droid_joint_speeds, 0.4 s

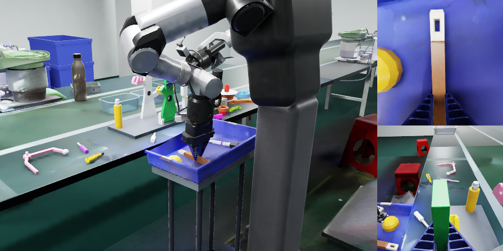R joints -80 -44 99 -72 -16 -42 -37, 405 77 178, -2 97 -25, 100 2 0, 12. L joints -50 58 -99 -130 21 65 -8, 169 160 -34, 18 -9 -98, -15 -99 6, 16. Camera -569 1004 473, 64 -69 -33, -73 -68 1

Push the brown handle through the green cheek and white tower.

[0.00, 0.00, 0.00, 0.00, 0.00, 0.00, 0.00, 1.00, -0.09, 0.10, 0.05, -0.22, 0.10, 0.12, -0.01, 1.00]
